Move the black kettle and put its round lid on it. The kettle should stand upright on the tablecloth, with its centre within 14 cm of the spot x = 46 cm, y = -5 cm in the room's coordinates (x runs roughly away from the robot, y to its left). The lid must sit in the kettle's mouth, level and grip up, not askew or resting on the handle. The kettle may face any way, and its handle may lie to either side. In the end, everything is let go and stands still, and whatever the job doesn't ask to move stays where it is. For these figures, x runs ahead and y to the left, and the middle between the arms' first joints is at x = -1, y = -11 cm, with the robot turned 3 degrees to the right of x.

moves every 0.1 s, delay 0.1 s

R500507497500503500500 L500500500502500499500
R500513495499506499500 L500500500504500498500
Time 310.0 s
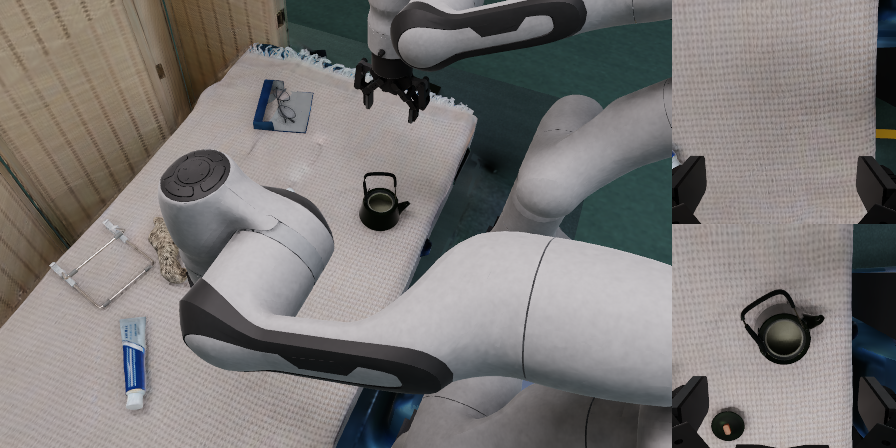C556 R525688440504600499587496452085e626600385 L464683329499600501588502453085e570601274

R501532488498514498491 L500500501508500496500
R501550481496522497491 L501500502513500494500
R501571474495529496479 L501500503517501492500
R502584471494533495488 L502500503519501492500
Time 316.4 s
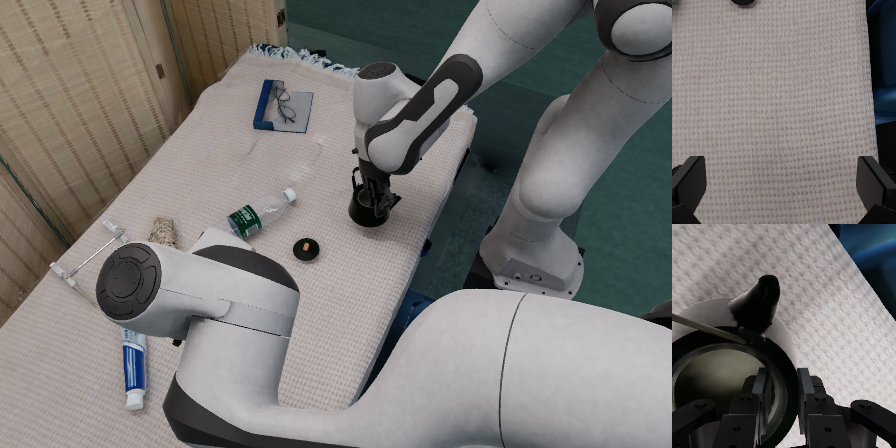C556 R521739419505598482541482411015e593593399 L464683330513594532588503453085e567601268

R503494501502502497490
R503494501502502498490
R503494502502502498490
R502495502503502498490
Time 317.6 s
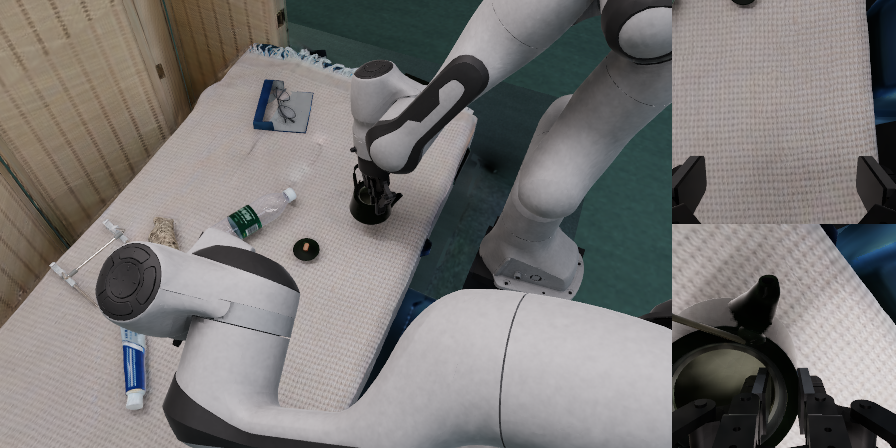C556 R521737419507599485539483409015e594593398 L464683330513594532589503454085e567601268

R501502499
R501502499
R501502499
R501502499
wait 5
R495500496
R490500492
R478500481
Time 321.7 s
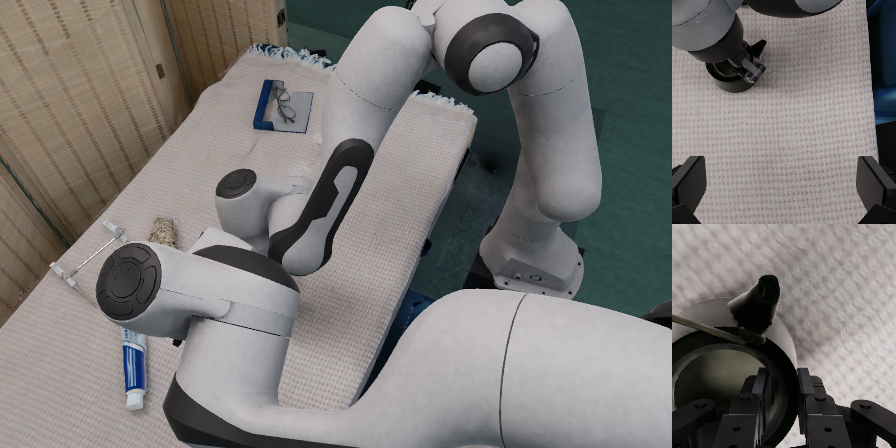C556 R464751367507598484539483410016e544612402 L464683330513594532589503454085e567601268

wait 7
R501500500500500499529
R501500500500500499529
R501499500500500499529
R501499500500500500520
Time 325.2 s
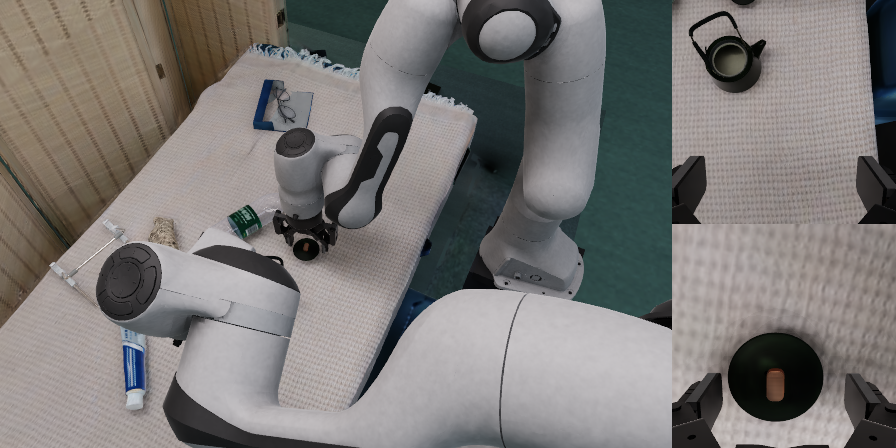C556 R482756406501600500597499475070e554605411 L464683330513594532589503454085e567601268

R497499501
R497499501
R498500501
hold
hold
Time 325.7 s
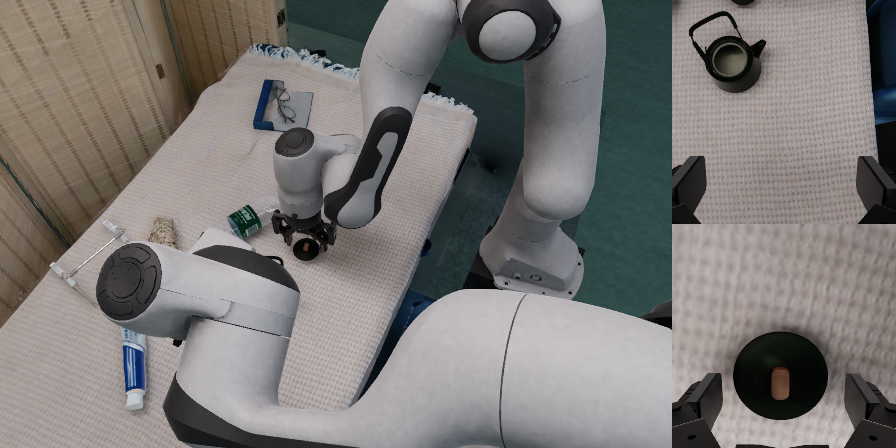C556 R481755406501600500597499475070e554605411 L464683330513594532589503454085e567601268

hold
hold
R499500500500500500476
R499500500500500500476
R499499500500500500460
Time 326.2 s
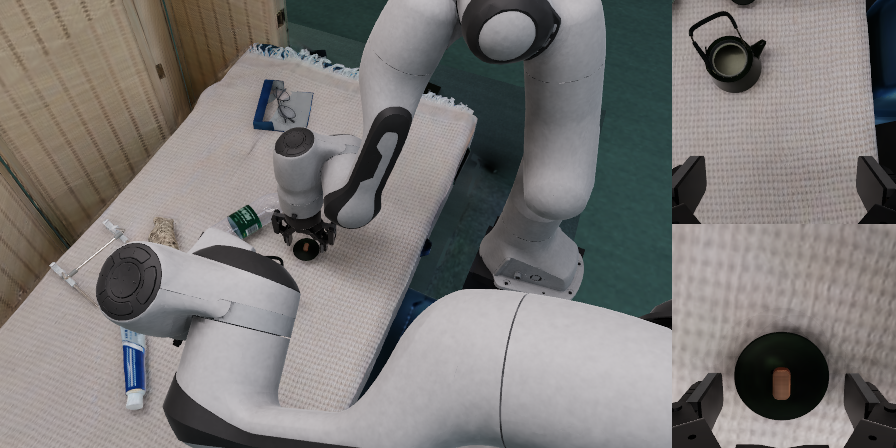C556 R481755406500600500597500475062e554605411 L464683330513594532589503454085e567601268

R499499500500500500472
R499500500500500500471
R500500500500500500480
R500500500500500500481
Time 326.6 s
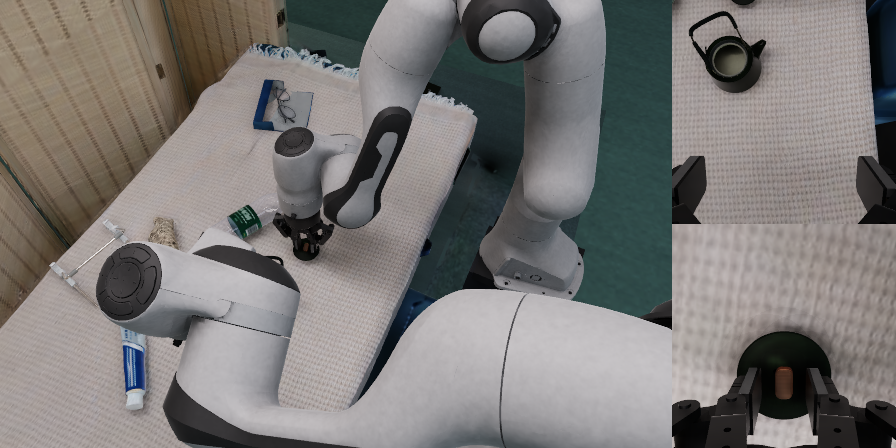C556 R481755407500600500597500475022e554605411 L464683330513594532589503454085e567601268

R501500500500500500490
R501500500500500500483
R501501500500500500490
R501494500500500500490
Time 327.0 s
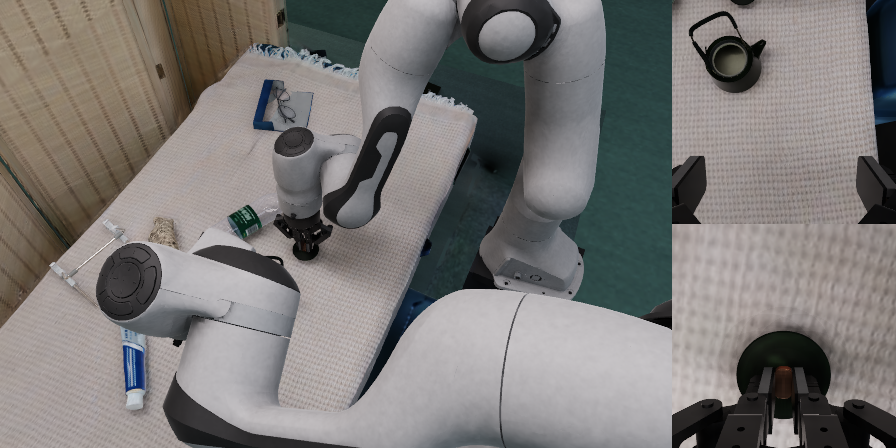C556 R480755406500600500597500475010e554605411 L464683330513594532589503454085e567601268

R501488500500500500490
R501474500
R501459500
R500445496
R500435493
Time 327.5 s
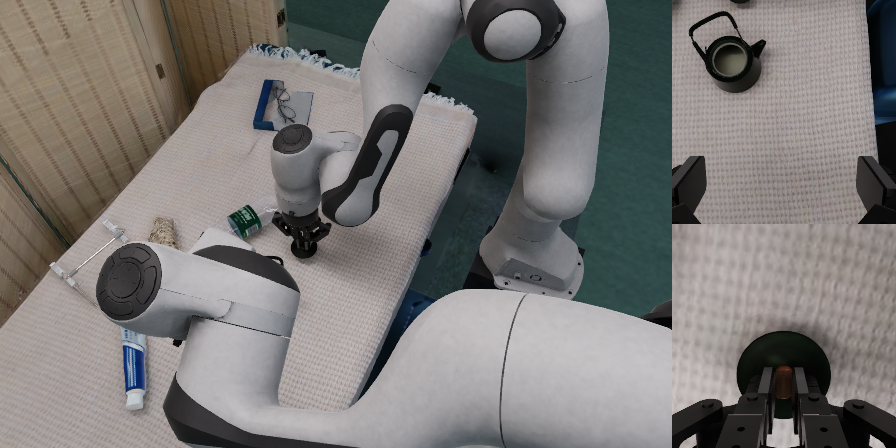C556 R479752406500600501597501474010e556604410 L464683330513594532589503454085e567601268

R494439479
R488447467
R480465450
R473481438497499498490
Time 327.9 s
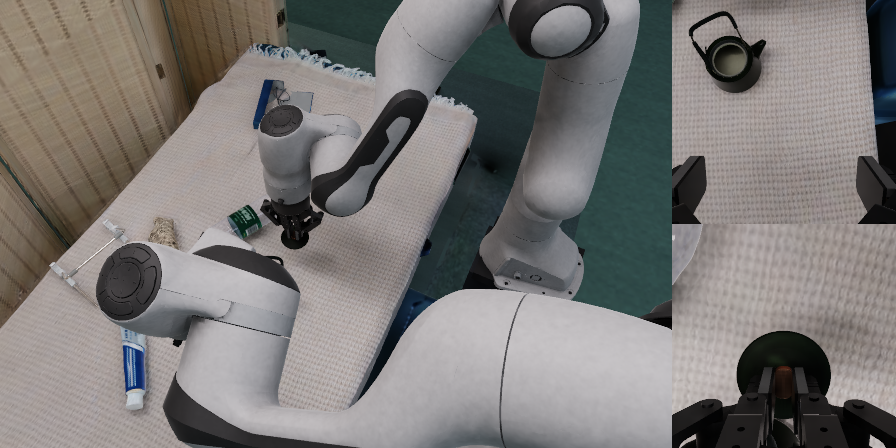C556 R475736401498600503597502475010e565599405 L464683330513594532589503454085e567601268

R469492431497500498490
R466499430497500497490
R469502442498500497490
R472503454499500497490
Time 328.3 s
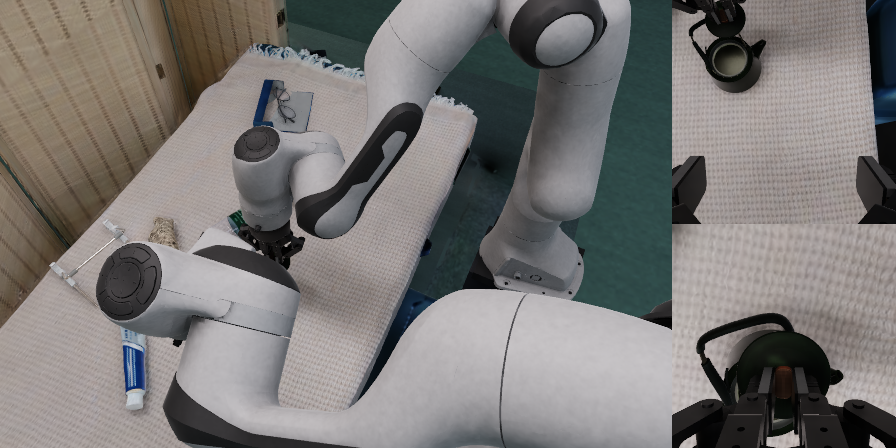C556 R466732381498600501597503475010e561601402 L464683330513594532589503454085e567601268

R481502473
R489500487
R495498497
R499496500
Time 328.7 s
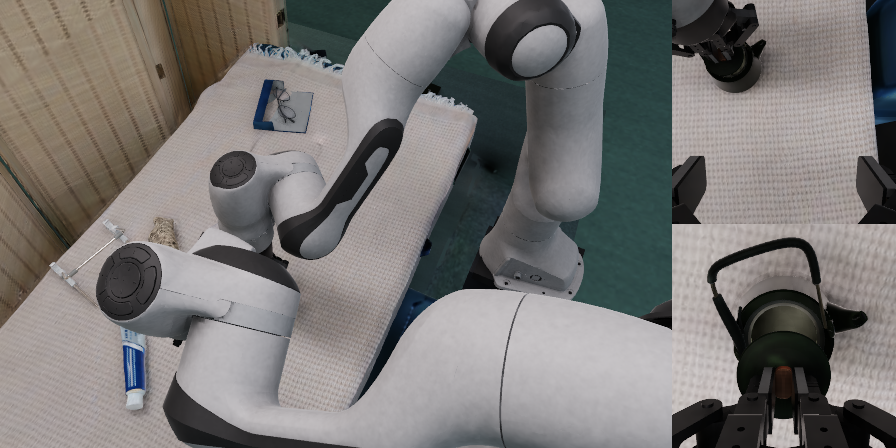C556 R460734372499600500597501475010e554604401 L464683330513594532589503454085e567601268

R501494501
R502494501
R502494501
R502495501
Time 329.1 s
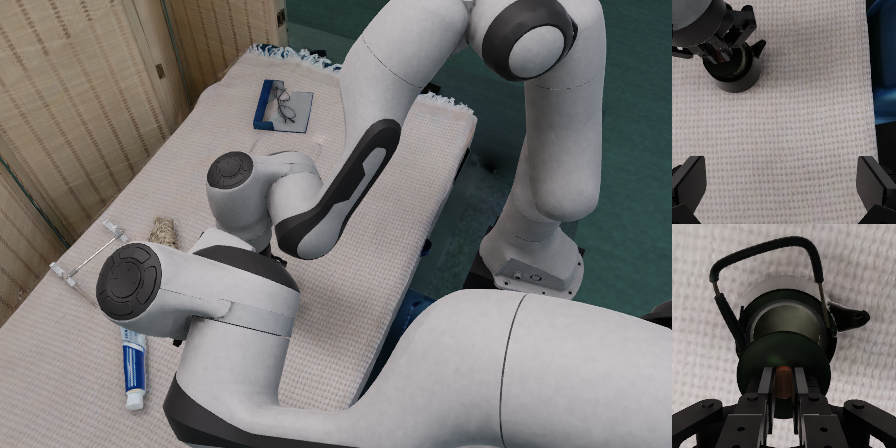C556 R459733372500600500597500475010e553605401 L464683330513594532589503454085e567601268

R502495500
R502496500
R502497500
R502498501
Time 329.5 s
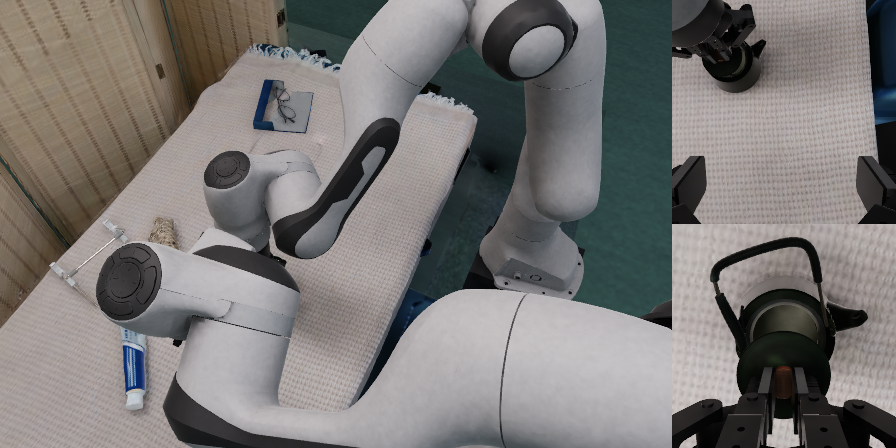C556 R459733372500600500597500475010e553605401 L464683330513594532589503454085e567601268

R502498501
R502498501
R502499501
hold
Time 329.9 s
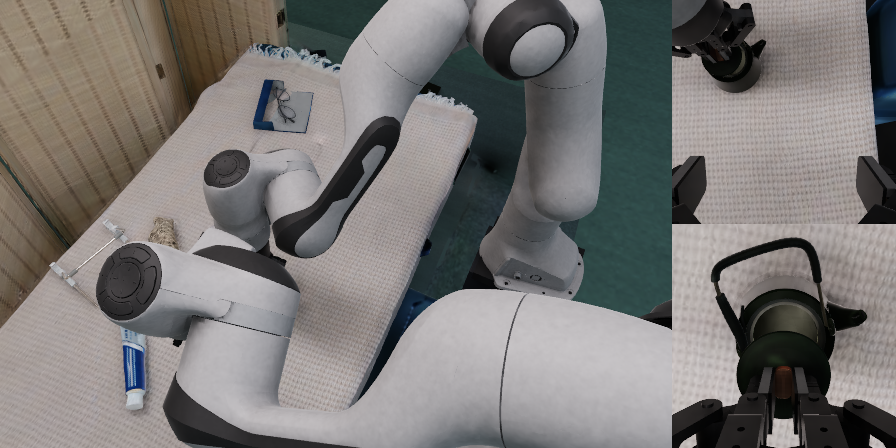C556 R459732372500600500597500475010e554605401 L464683330513594532589503454085e567601268

R502500500
R502501500
R502501500
R502501501
R502501501
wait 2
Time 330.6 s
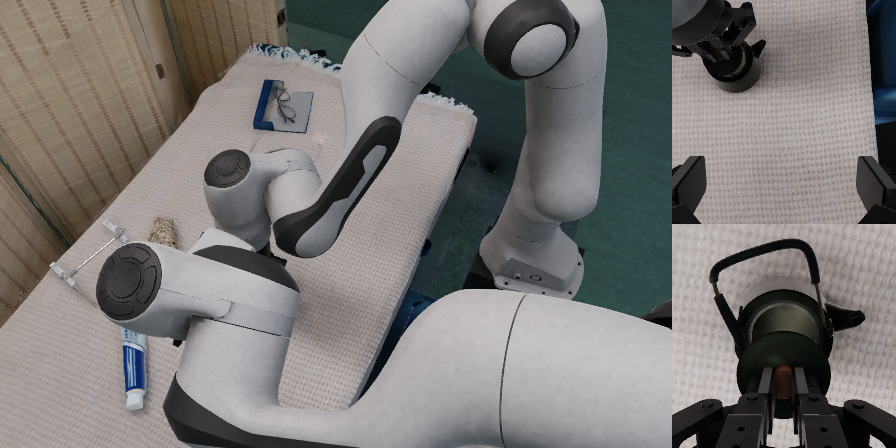C556 R460732372500600500597500475010e554604401 L464683330513594532589503454085e567601268

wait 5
R500503502
R500505504
R501511507
R500516509
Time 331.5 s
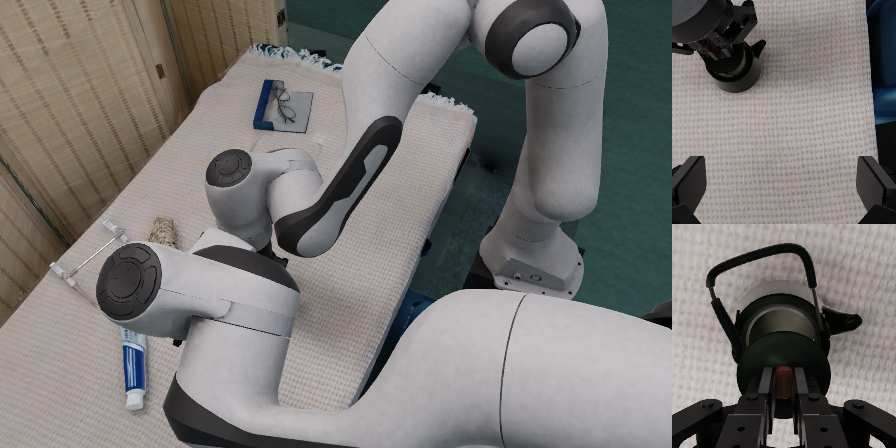C556 R460733373501600501597500475010e554604401 L464683330513594532589503454085e567601268

R499521508
R498525505
R496525501
R495525498
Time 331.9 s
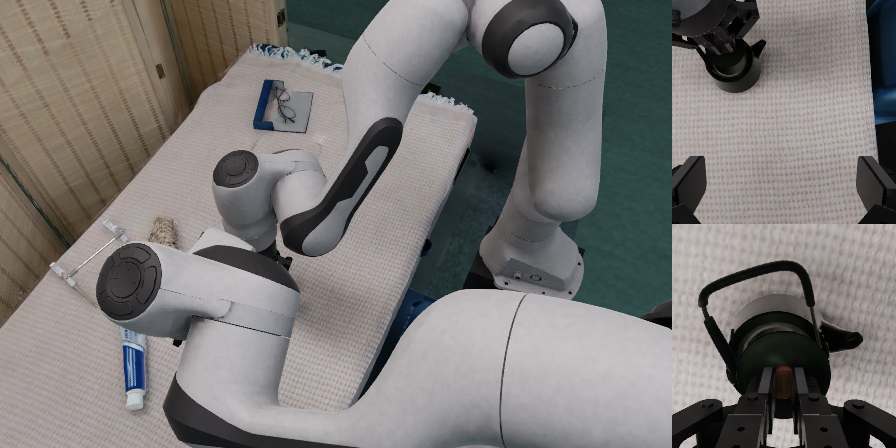C556 R462736376500600501597500475010e553605402 L464683330513594532589503454085e567601268

R494522497
R494519497
R493516497
R493515498
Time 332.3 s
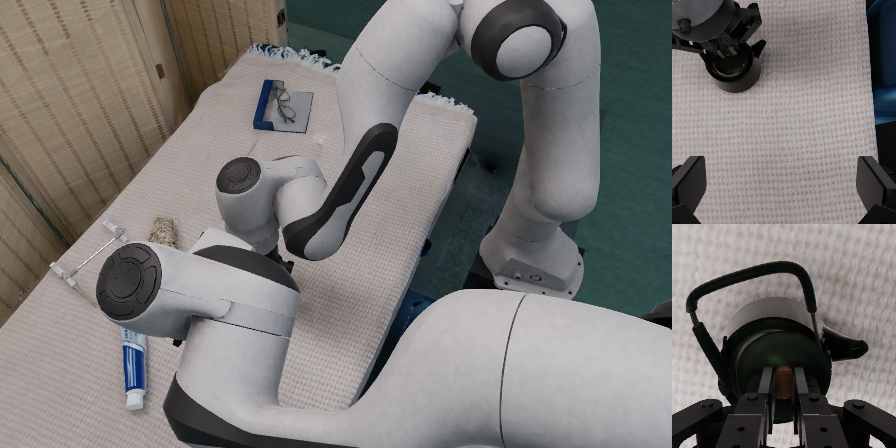C556 R462741376501600500597500476010e551606403 L464683330513594532589503454085e567601268

R493514497
R493513497
R493512496
R493511496
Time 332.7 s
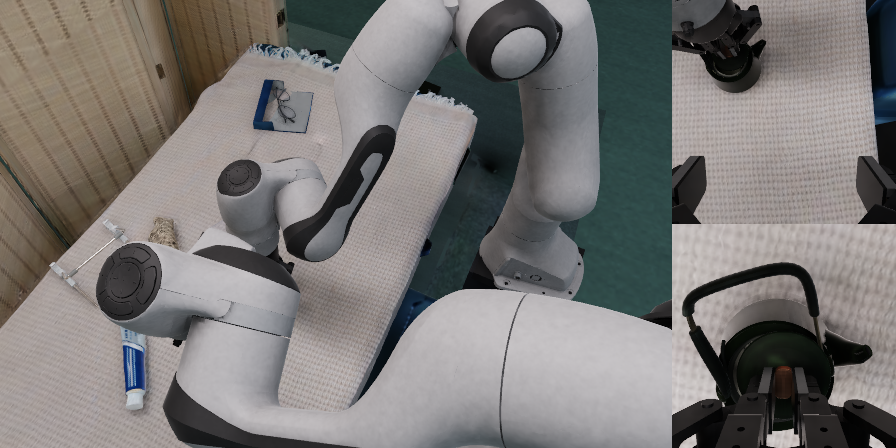C556 R462742376500600500597500476010e550607403 L464683330513594532589503454085e567601268

R494511496
R494511496
R494511496
R494511496
R494511496
R494511496
R494511496
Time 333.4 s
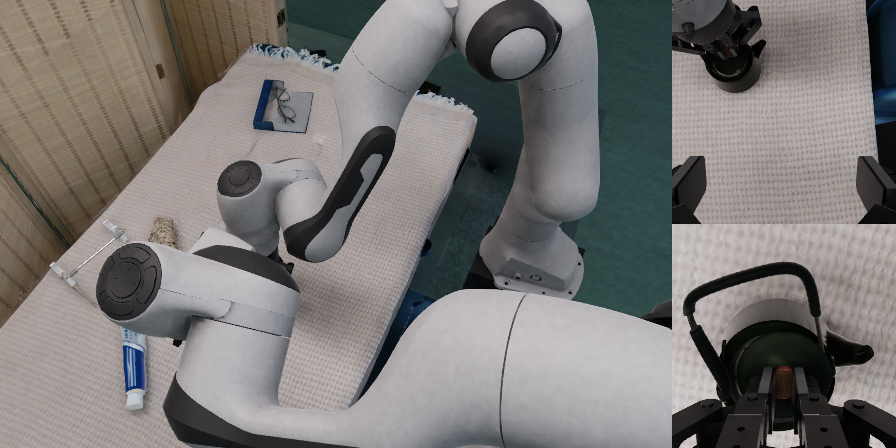C556 R462743376500600500597500477010e550607403 L464683330513594532589503454085e567601268

R494510497
R494510497
R494510497
R494510497
R495510497
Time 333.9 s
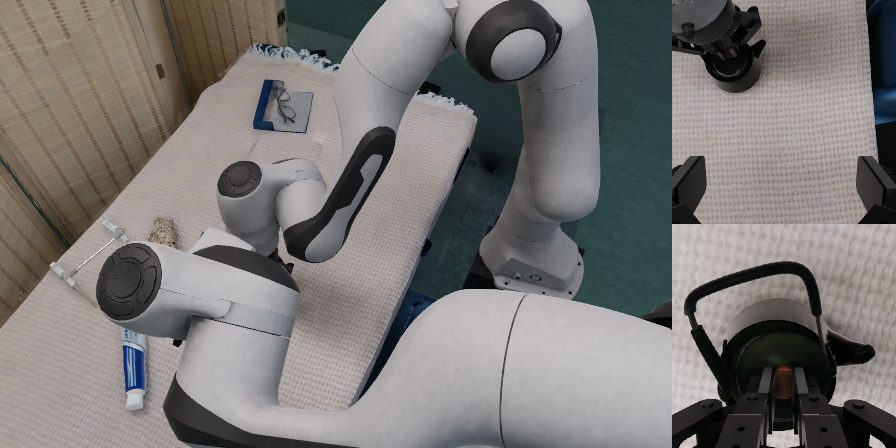C556 R462743376500600501597500476010e550607403 L464683330513594532589503454085e567601268

R495510497
R495509497
R495507497
R495503497
R495499497
R495497497
R495495497
R495495497
R496495497
R496495497
R496495497
R497495497
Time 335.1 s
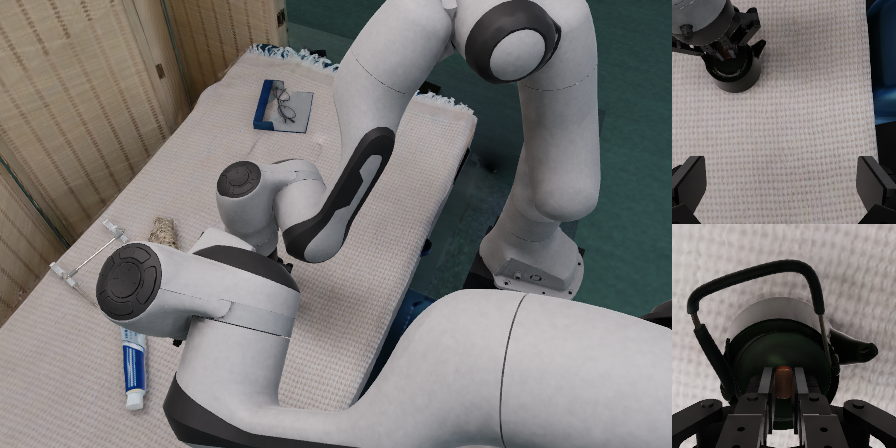C556 R461742376499600501597501476010e549607403 L464683330513594532589503454085e567601268

R498497497
R501498498
R502499499
R502500499
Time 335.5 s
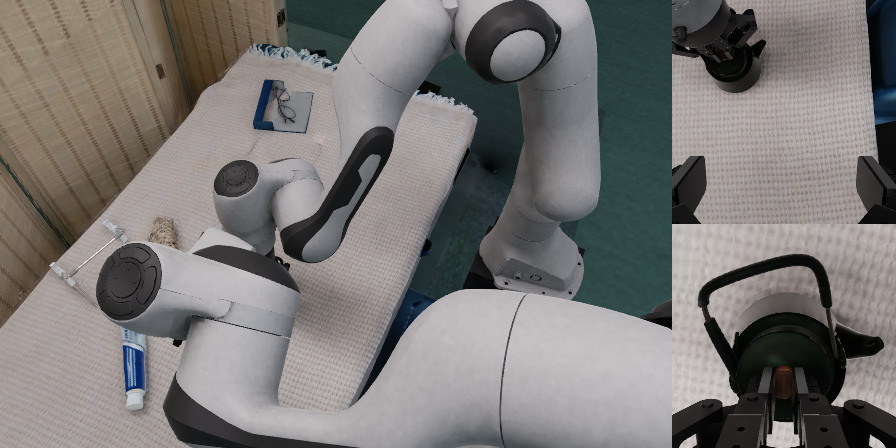C556 R460741375499600501597501475010e549607402 L464683330513594532589503454085e567601268

hold
hold
hold
hold
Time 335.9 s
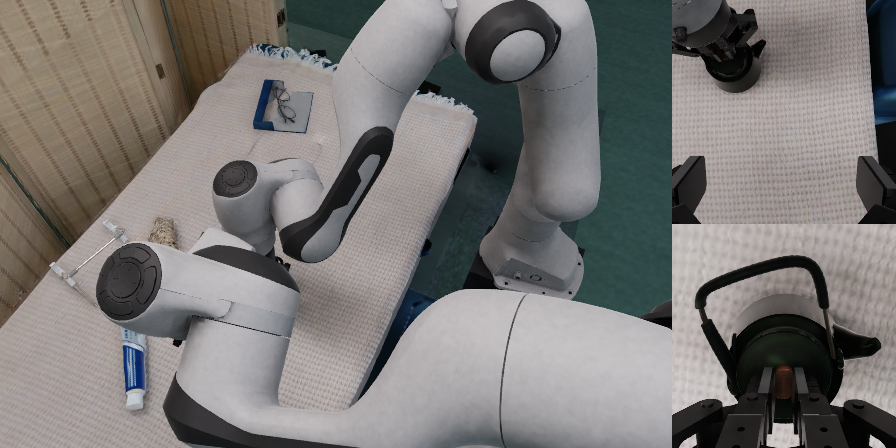C556 R460742375500600501597500475010e549607402 L464683330513594532589503454085e567601268

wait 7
R500501500
R500502500
R500503500
R500504500
R500505500
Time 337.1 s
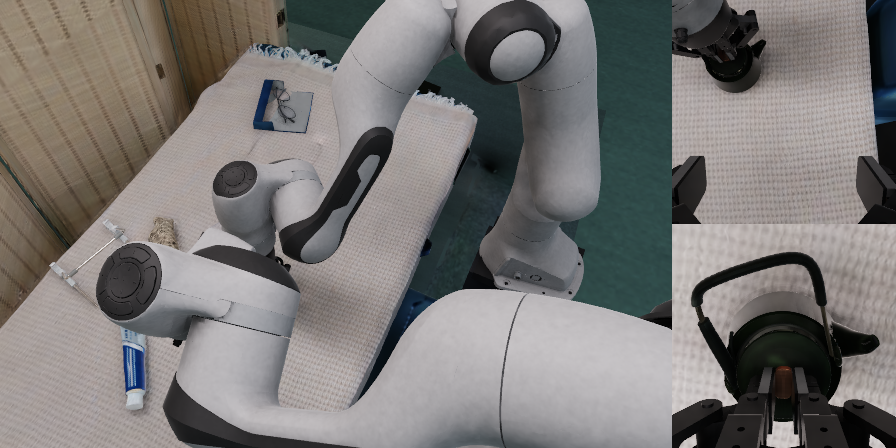C556 R461742375500600500597500475010e549607402 L464683330513594532589503454085e567601268

R499506500
R499507500
R498507500
R497507500
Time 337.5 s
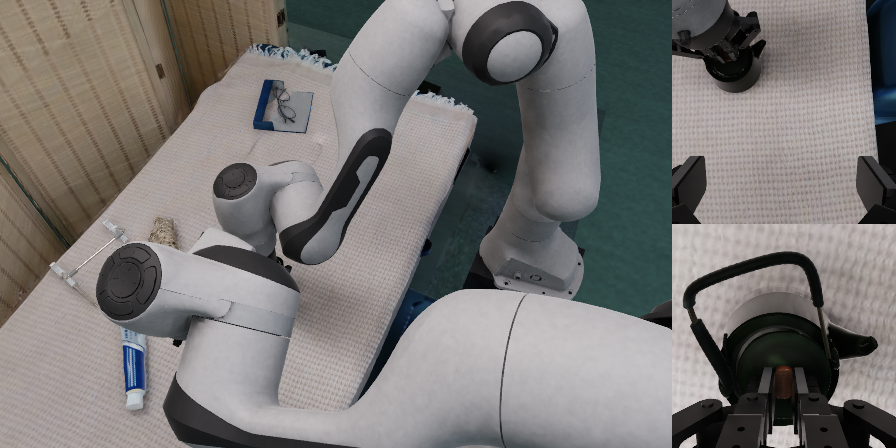C556 R461743375501600500597499475010e549608402 L464683330513594532589503454085e567601268

R497506501
R497506501
R497505501
R497504501
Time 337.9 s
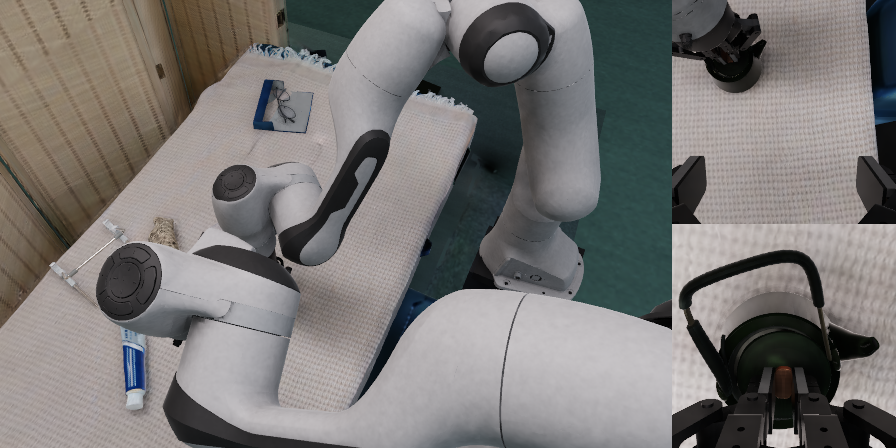C556 R461744375502600500597498475010e548608403 L464683330513594532589503454085e567601268

R497504501
R497504501
R497504501
R498504502
R499504502
R500501502
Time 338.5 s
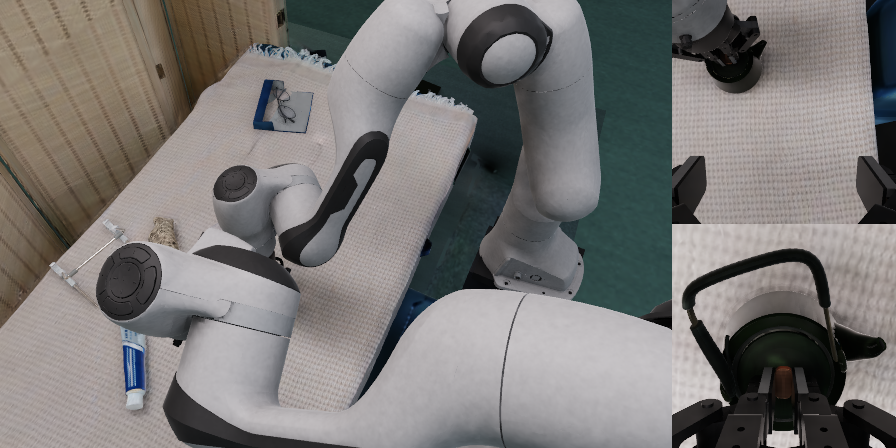C556 R460745374501600499597499475010e547609403 L464683330513594532589503454085e567601268

hold
hold
hold
hold
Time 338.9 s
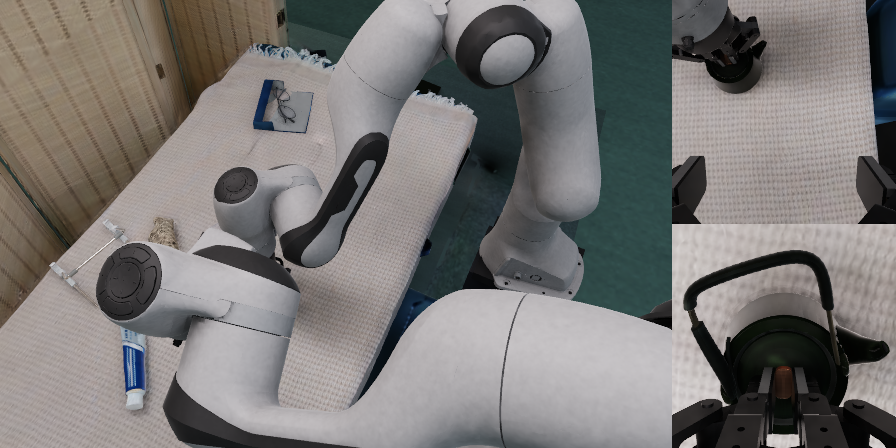C556 R460745375500600500597500476010e547609402 L464683330513594532589503454085e567601268

hold
hold
hold
hold
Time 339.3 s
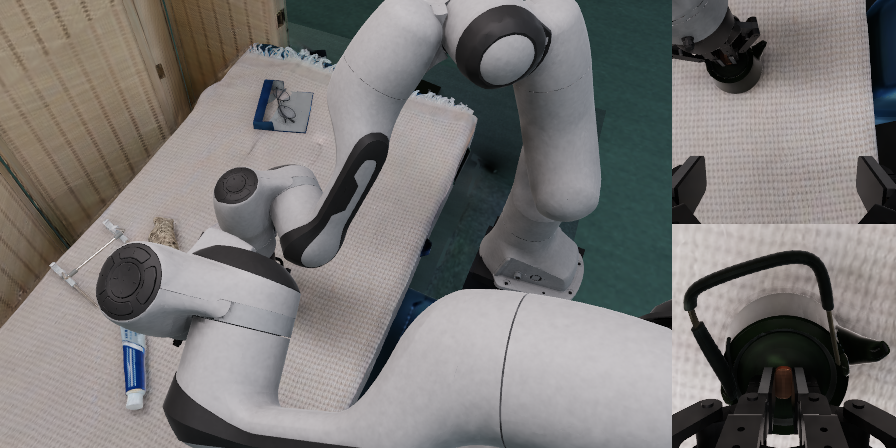C556 R460745375500600500597500475010e547609402 L464683330513594532589503454085e567601268

hold
R501499501500500500525
R501499501500500500525
R501495501500500500525
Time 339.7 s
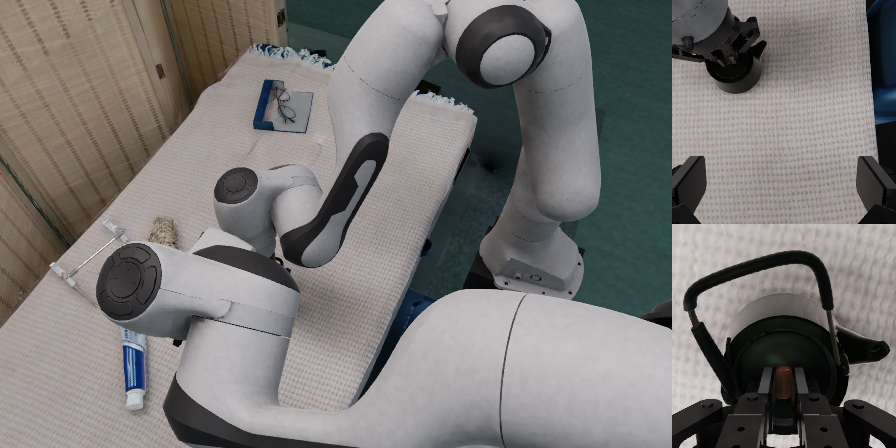C556 R460745375500600500597500475015e547609402 L464683330513594532589503454085e567601268

R501491501500500500516
R501478500500500500513
R502465500500500500509
R503452500500500499526
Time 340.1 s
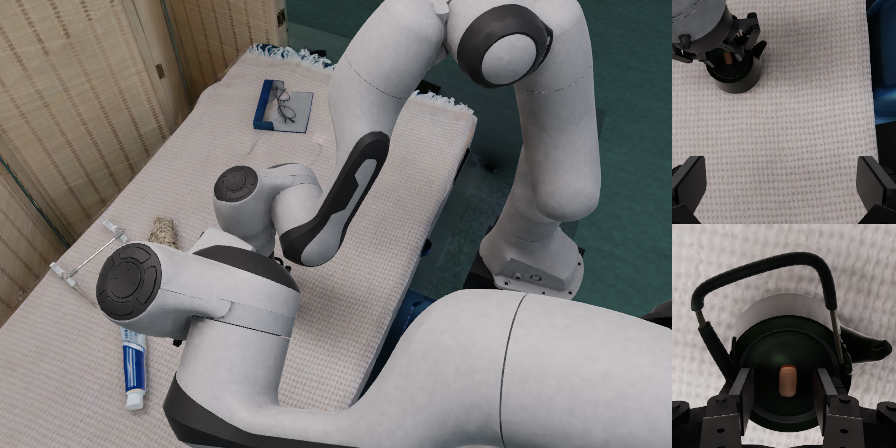C556 R459744375499600500597501475039e548608402 L464683330513594532589503454085e567601268

R506443499499500498519
R508446497498500497527
R508452496498499497518
R508469496497498497508
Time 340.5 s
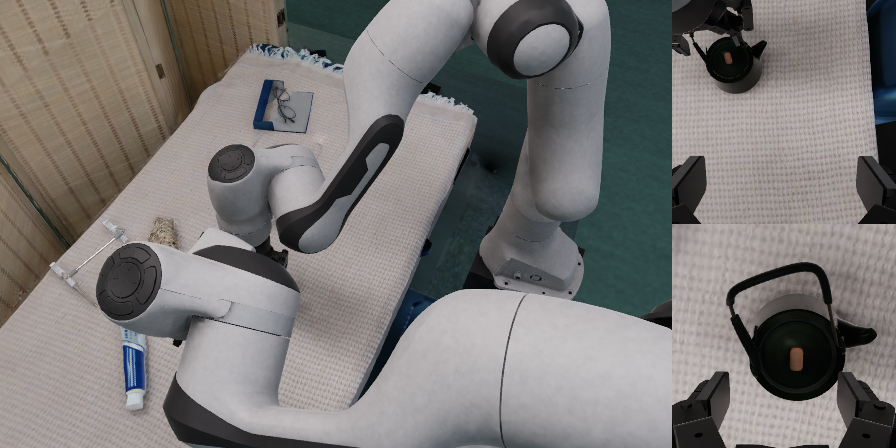C556 R459730376497600503596504473066e556603401 L464683330513594532589503454085e567601268

R507484495496498496500
R507495495496498496500
R507499495496498495500
R507500494496498495500
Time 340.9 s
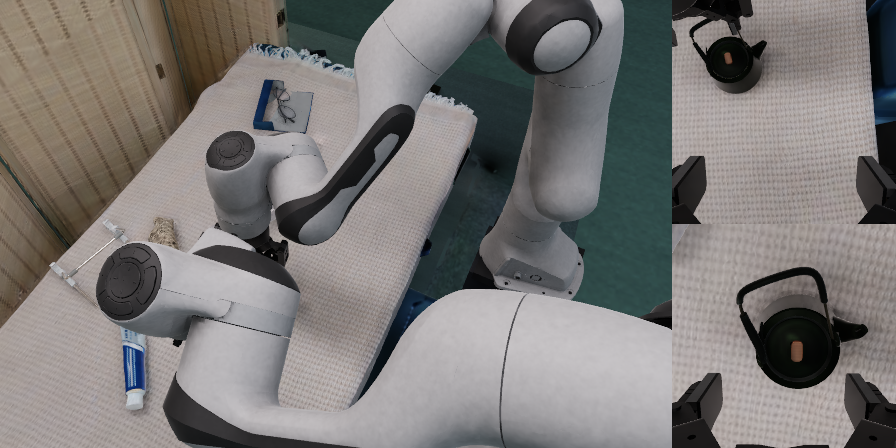C556 R459724376496600504596505473070e560601400 L464683330513594532589503454085e567601268

R507500494496498496500
R504499494496498497500
R502498496497498498500
R500498498
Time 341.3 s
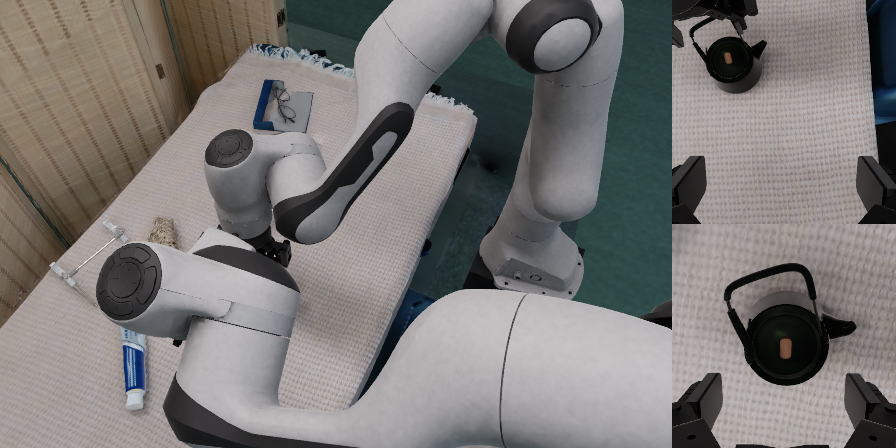C556 R461724375499600501597501474070e560601401 L464683330513594532589503454085e567601268

R499498499
R498499499
R498499499
hold
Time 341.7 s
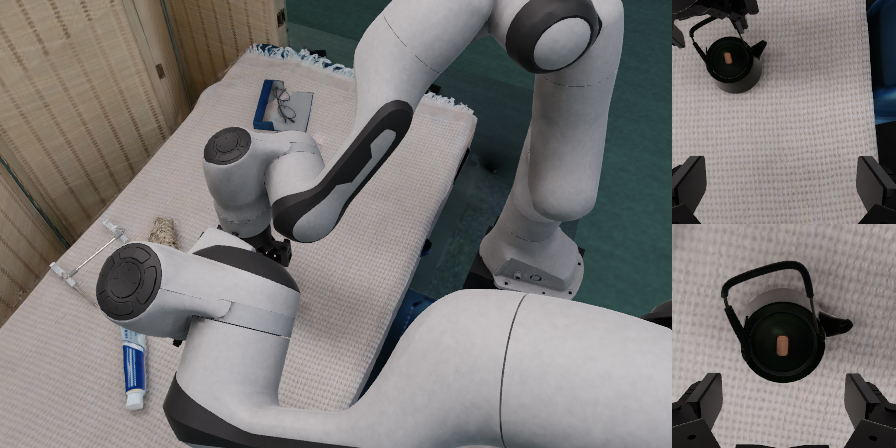C556 R461724375500600500597500475070e560601401 L464683330513594532589503454085e567601268

hold
hold
hold
hold
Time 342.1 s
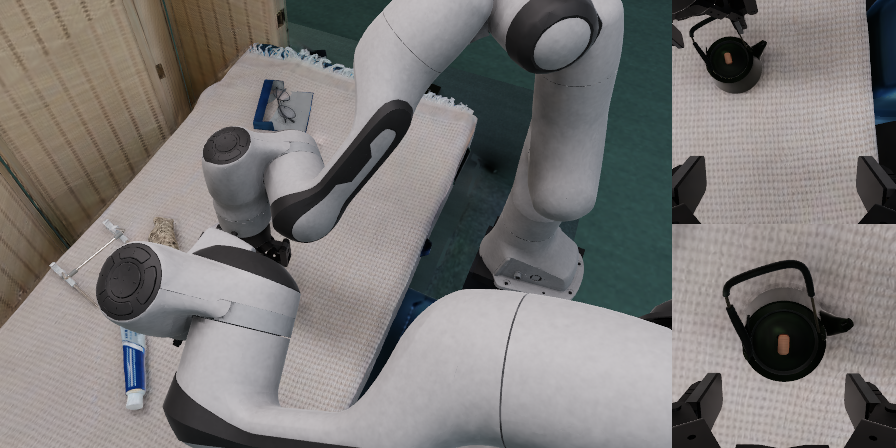C556 R460724375500600500597500475070e560601401 L464683330513594532589503454085e567601268

hold
hold
hold
hold
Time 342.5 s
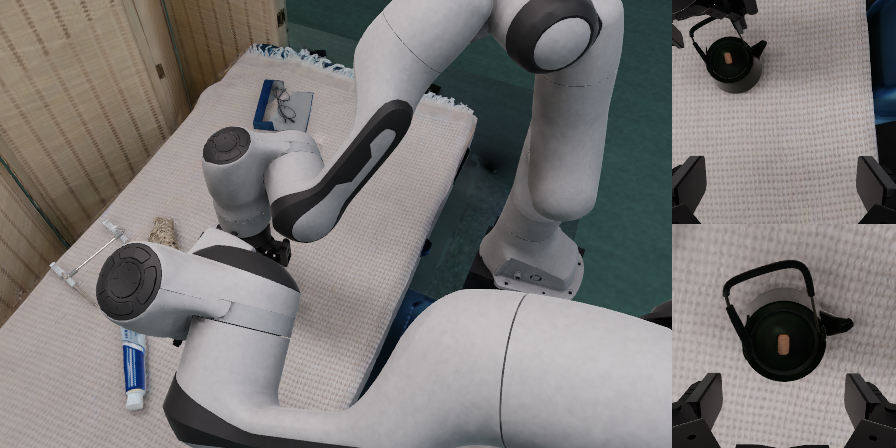C556 R460724375500600500597500475070e560601401 L464683330513594532589503454085e567601268

hold
hold
hold
hold
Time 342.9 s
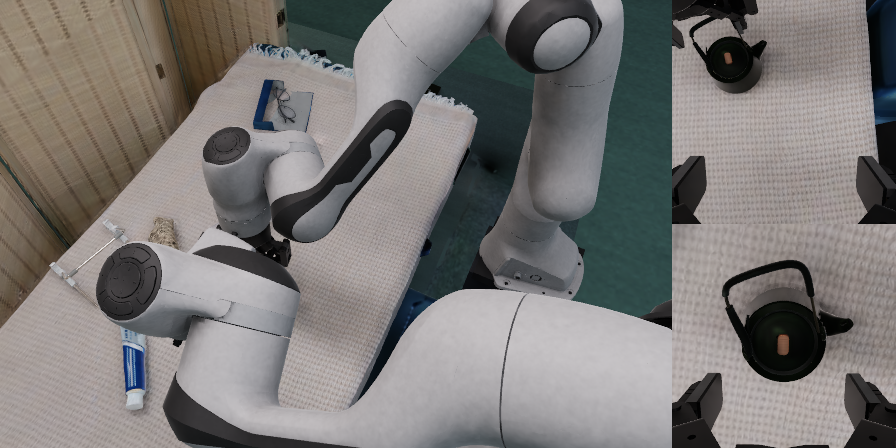C556 R461724375500600500597500475070e560601401 L464683330513594532589503454085e567601268

done
